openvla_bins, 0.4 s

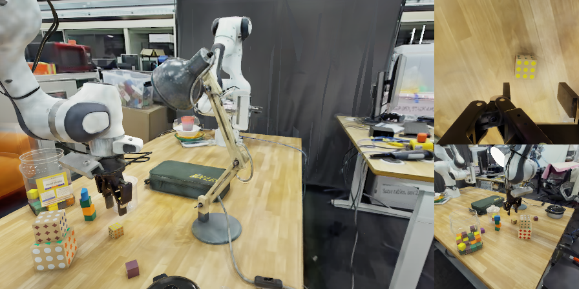R -287 182 721, -1 96 28, -81 -17 56, 57. Camera 479, 2 -95 -31

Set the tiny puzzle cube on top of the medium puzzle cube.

128 137 128 129 133 130 164
